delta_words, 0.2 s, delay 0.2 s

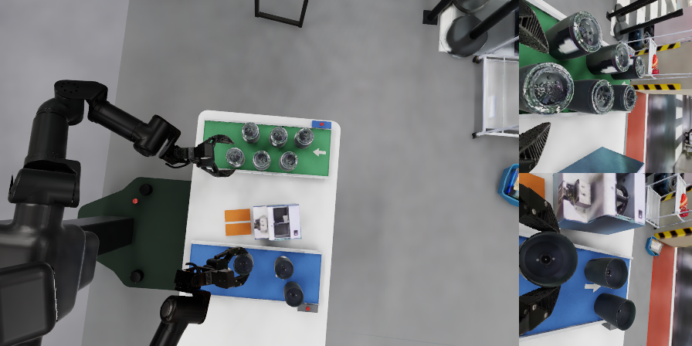R -49 1151 -239, 70 71 4, 5 0 -100, 69. L -88 1182 154, 82 57 6, 7 0 -100, 94. Camera 1283, -1 100 8, 100 1 0

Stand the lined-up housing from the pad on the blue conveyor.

R right 32 up 3 near 53 ccw 1 tipright 1 close 41 L right 3 down 2 near 1 tipaway 0
